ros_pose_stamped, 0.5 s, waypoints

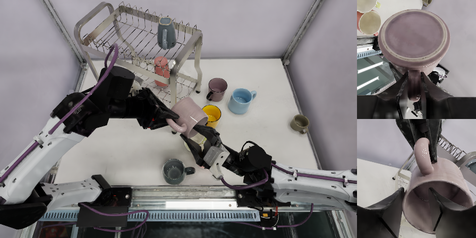R 142 -11 305, 41 86 31, 62 -51 59, 39. L 166 30 347, 33 -73 -59, 36 -49 80, 16. Camera -126 2 848, 50 2 -87, 0 -100 -2
right_pose: {position: {x: 0.1423, y: -0.0113, z: 0.3047}, orientation: {x: -0.364, y: -0.459, z: -0.789, w: 0.184}}
right_gripper: {position: 0.0388}
left_pose: {position: {x: 0.1658, y: 0.0305, z: 0.3468}, orientation: {x: 0.860, y: 0.241, z: 0.065, w: 0.446}}
left_gripper: {position: 0.0161}

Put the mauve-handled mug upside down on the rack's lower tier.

right_pose: {position: {x: 0.1208, y: -0.0398, z: 0.2844}, orientation: {x: -0.395, y: -0.478, z: -0.769, w: 0.155}}
right_gripper: {position: 0.0396}
left_pose: {position: {x: 0.1720, y: 0.0411, z: 0.3516}, orientation: {x: 0.853, y: 0.207, z: 0.092, w: 0.470}}
left_gripper: {position: 0.0000}
